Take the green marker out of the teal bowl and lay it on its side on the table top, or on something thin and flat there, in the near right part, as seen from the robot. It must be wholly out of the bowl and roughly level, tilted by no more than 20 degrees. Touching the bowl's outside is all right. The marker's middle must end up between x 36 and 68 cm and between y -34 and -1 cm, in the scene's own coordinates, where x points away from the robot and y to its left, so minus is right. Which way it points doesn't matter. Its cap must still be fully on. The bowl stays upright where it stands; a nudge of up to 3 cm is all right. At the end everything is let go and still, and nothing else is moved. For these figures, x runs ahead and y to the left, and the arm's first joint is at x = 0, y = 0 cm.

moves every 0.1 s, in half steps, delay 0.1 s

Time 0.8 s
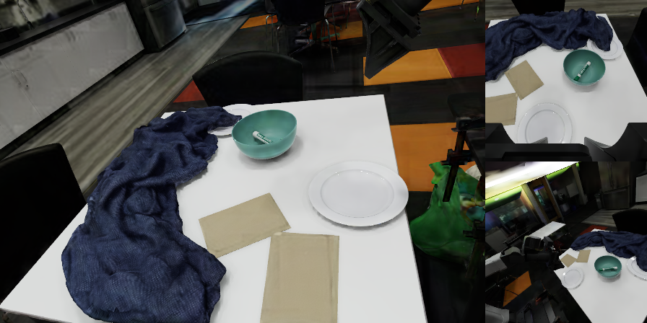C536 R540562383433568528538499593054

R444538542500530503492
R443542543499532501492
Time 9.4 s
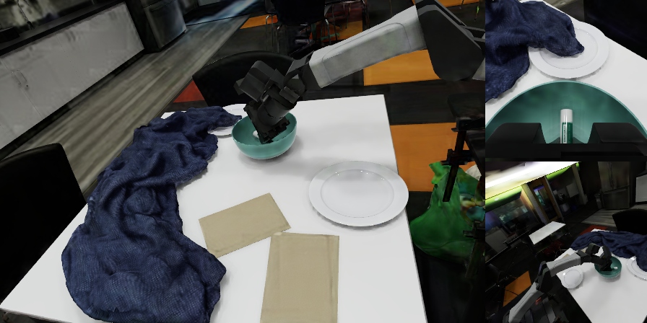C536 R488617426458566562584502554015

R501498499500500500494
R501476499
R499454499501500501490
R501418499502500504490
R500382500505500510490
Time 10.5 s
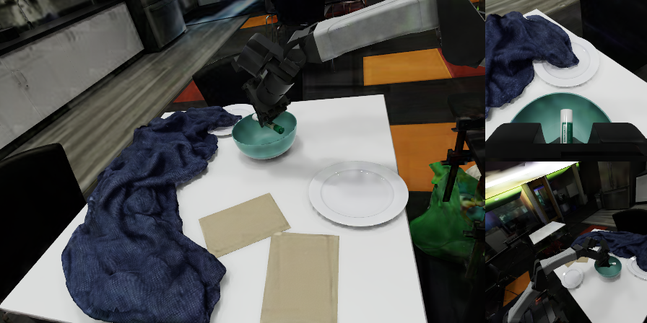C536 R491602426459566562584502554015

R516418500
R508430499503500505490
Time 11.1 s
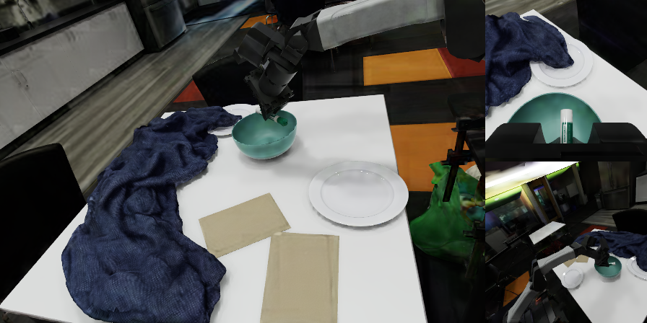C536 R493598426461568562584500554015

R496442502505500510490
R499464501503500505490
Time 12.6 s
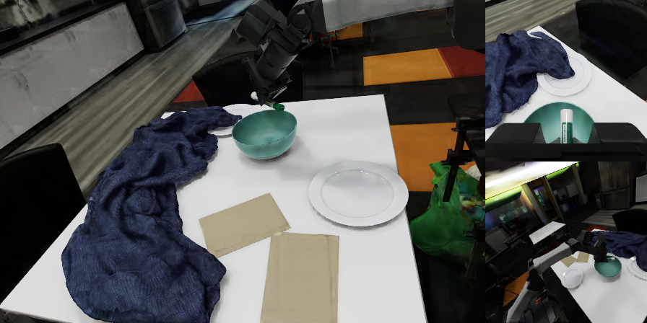C536 R493589426457565563584503554015

hold
R500496500
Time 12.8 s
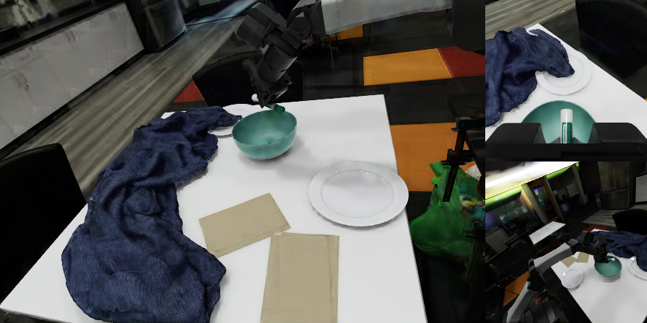C536 R493590426458565563584502554015

R500496500
R506480502
R514466505
R542442516
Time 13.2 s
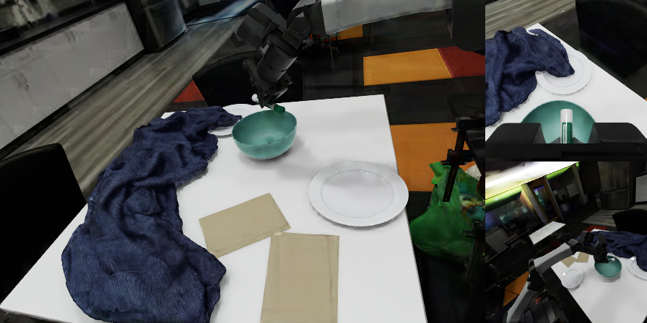C536 R493590426458566563584502554015

R567418524500500500490
R584412532
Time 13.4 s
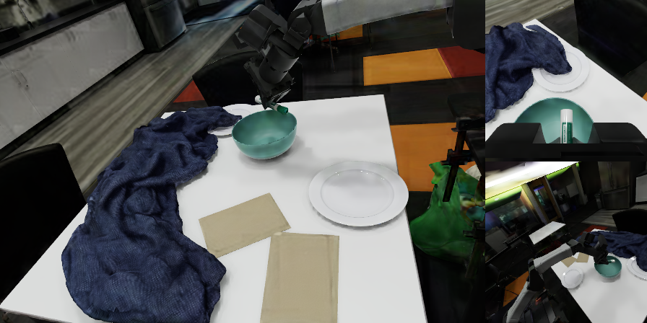C536 R497592427462568562584499553015

R577396539504498514490
R567398536507496519490
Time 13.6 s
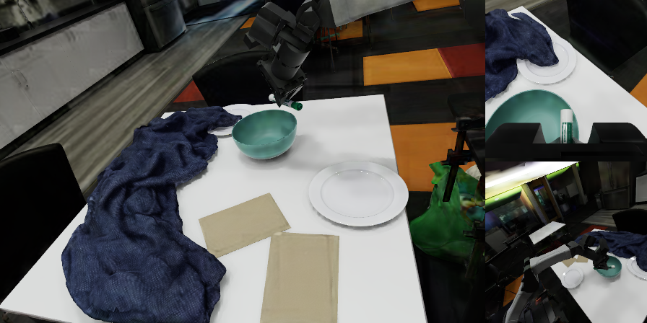C536 R506592430467572561585495552015

R546430533508494524490
R534466528507492522490
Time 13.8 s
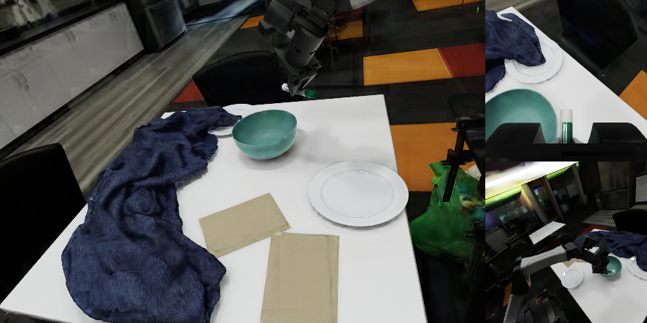C536 R514589433468572562586494551015

R530490524507492519490
R518508522505492518490
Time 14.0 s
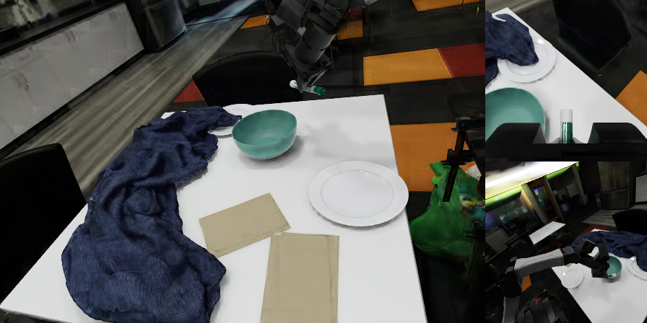C536 R520591435468572562586495551015

R510510519507494519490
R498504517510494522490
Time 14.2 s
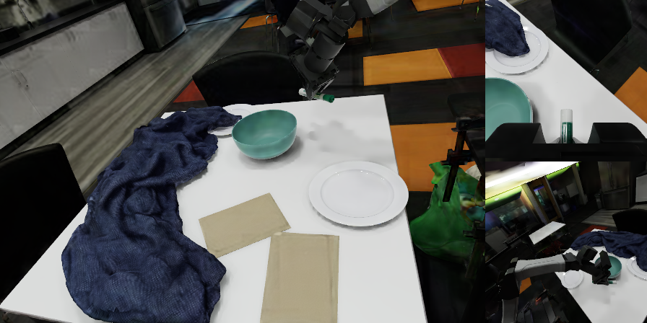C536 R524598436469574560585493552015

R488504513511494523490
R484506512511494523490
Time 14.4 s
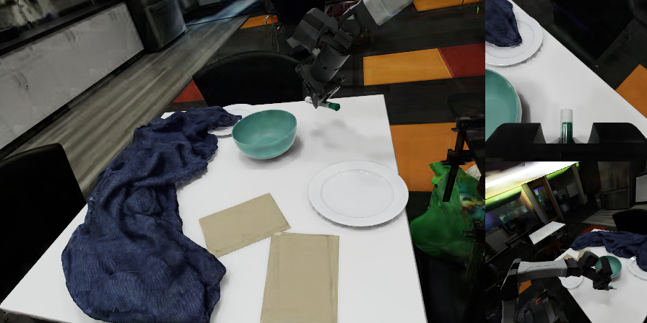C536 R527605437470574560585493552015

R478504513511494523490
R479512511510496522490
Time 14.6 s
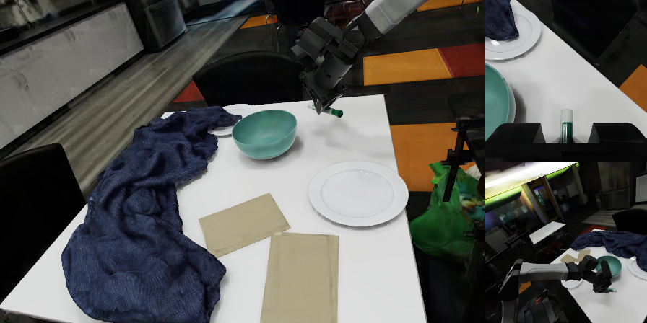C536 R528609437469574560585493552015

R482522508508496518490
R482526505507496517490
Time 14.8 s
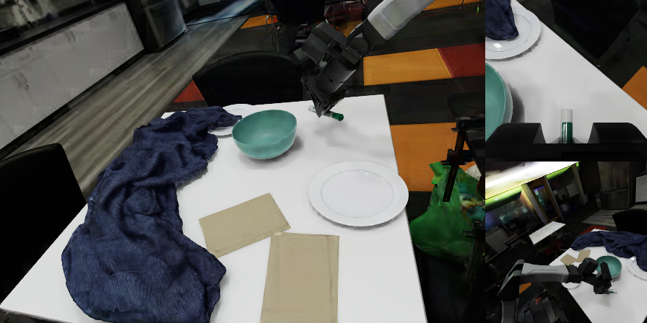C536 R528611437467572561585494553015

R485530502504496514490
R487530499503496511490
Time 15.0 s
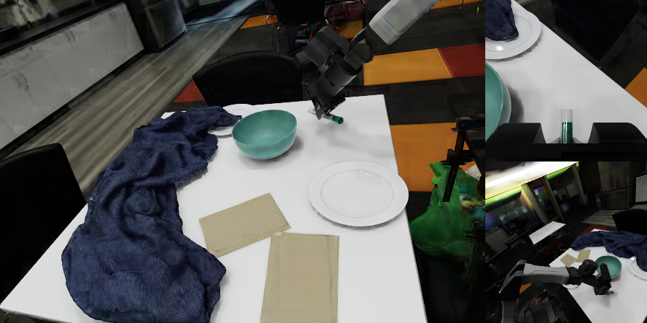C536 R528614437465570562585495553015

R490524499502498510490
R490518499502498510490
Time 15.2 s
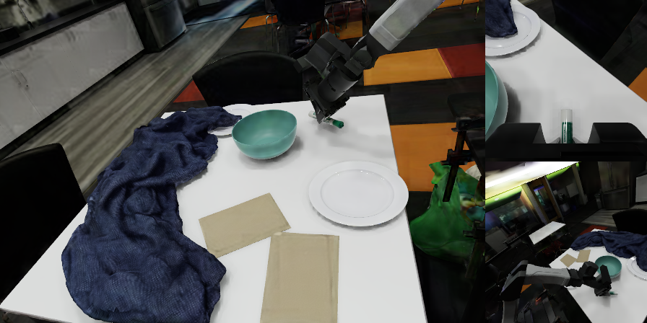C536 R528616437465570562585496553015

R489512501502498510490
R489506501501498508490
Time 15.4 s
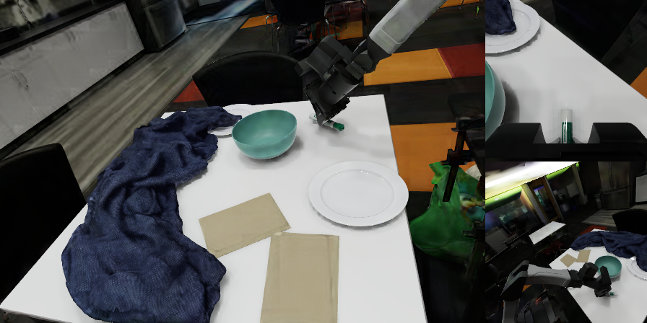C536 R528618437464570562585496553015

R490504499501498508490
R490502499499498507490
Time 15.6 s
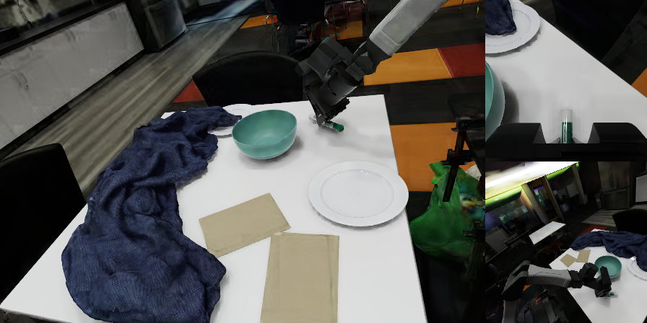C536 R528618437464569563585496553015

R490502499499498507490
R491502498500498506524
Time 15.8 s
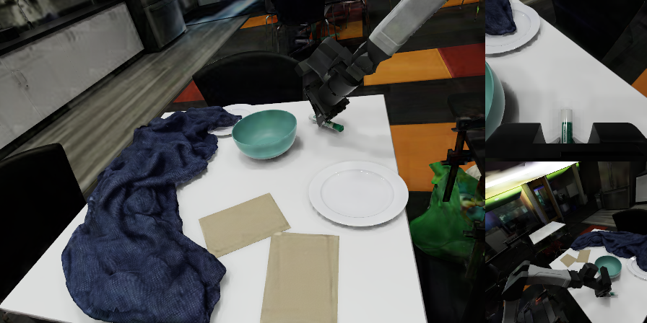C536 R528618437464569563585496553015

R491502498500498506524
R493500499500498506520
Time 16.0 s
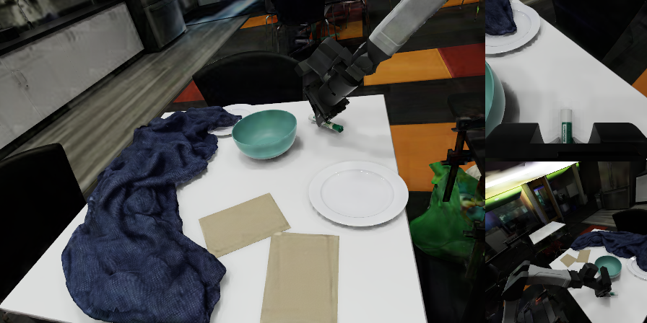C536 R528618438463569563585497553028

R497502497
R498502496
